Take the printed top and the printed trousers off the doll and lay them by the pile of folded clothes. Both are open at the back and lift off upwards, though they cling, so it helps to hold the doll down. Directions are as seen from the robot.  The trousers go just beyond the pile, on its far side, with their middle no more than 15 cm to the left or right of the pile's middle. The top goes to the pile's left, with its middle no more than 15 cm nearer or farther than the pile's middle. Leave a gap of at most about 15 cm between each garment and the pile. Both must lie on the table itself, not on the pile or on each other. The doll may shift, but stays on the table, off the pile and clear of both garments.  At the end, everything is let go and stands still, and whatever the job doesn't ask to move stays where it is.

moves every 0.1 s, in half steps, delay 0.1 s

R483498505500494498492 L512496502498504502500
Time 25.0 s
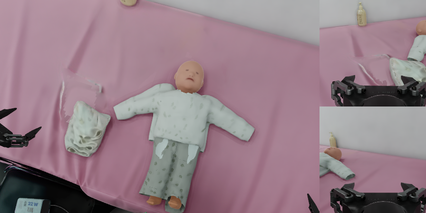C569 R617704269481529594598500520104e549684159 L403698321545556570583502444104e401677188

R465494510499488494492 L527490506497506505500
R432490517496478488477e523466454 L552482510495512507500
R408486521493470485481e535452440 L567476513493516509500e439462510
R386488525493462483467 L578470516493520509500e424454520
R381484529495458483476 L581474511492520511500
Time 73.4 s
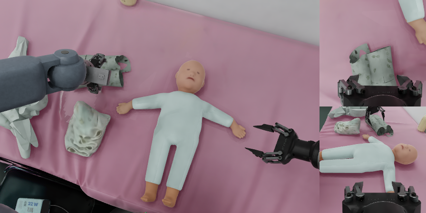C569 R564693302437567538540487590066e619649182 L451718366511588545481547414088e376607286

L497426470
L494420462
L493424457e470476450
L486430441501500494500e458490428
L481428434502502489500
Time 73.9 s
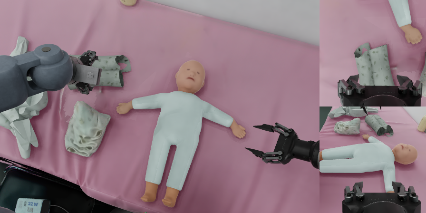C569 R564693302437567538540487590066e619649182 L448701357511588546482547414088e368604273

L475432419501502484500
L476432413503502481500
L473436409503502481500
L473432411505502481500
L476440425505500483500
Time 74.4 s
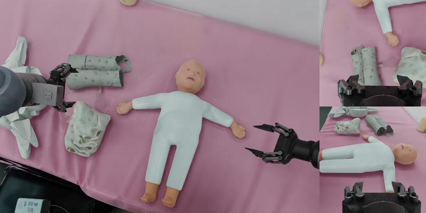C569 R564693302437567538540487590066e619649182 L439684335523586546488550414088e356620240

L480450436506502487500
L485464456505502491500
L487474472503500493500
L494484487
L499492496
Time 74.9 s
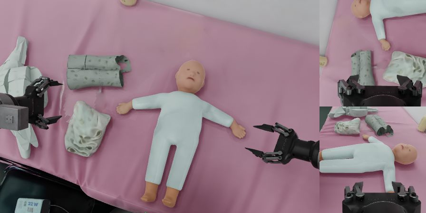C569 R564693302437567538540487590066e619649182 L434675323532582548493553415088e359636216

hold
hold
hold
hold
hold
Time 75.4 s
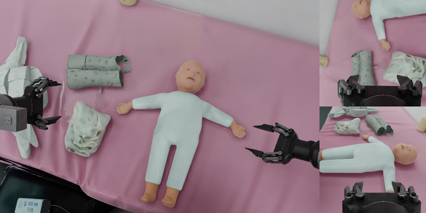C569 R564693302437567538540487590066e619649182 L434675322532581548493553416088e360636215

hold
hold
hold
hold
hold
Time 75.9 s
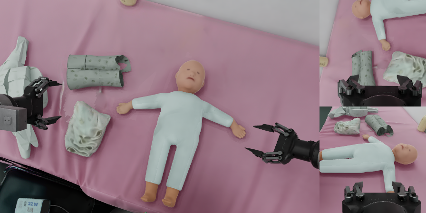C569 R564693302437567538540487590066e619649182 L434674322532581548493553416088e360636215

hold
hold
hold
hold
hold
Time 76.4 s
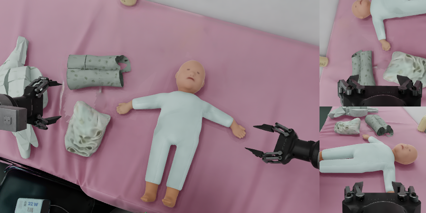C569 R564693302437567538540487590066e619649182 L434674322532581548493553416088e360636215

done
